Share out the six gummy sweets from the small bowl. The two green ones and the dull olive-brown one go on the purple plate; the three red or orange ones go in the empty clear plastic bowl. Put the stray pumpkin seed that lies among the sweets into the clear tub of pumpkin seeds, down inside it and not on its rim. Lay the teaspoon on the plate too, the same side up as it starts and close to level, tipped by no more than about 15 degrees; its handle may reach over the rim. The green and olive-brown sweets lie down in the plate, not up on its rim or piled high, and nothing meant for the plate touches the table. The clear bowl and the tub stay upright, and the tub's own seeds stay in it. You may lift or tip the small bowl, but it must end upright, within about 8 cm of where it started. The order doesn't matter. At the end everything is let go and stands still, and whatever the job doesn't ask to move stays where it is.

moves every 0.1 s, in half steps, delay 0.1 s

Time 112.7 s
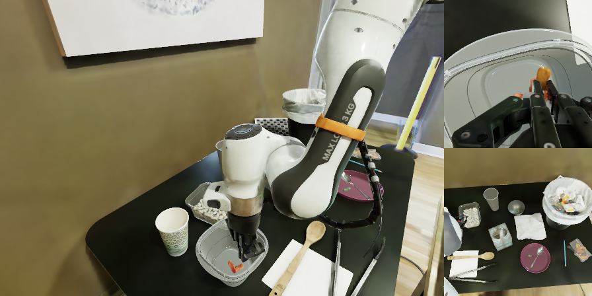C528 R515626347501600497551497414010e590474346

R478516518
R478516518
R480512516502502502514
R480510516502502502509
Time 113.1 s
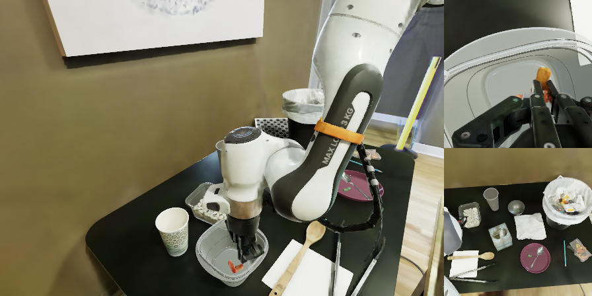C528 R515627347501600498551498414010e589475346

R480510516502502502509
R482508516
R484508514
R489508511
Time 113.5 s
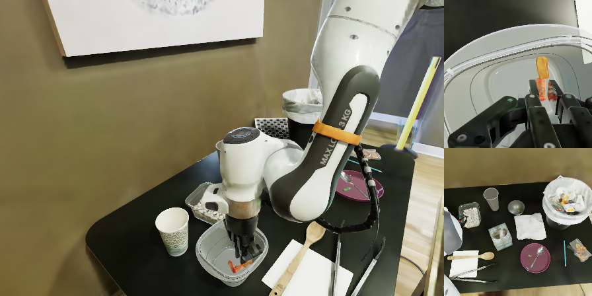C528 R513628348500600499550499414019e589476347

R493506507
R498502502
hold
hold
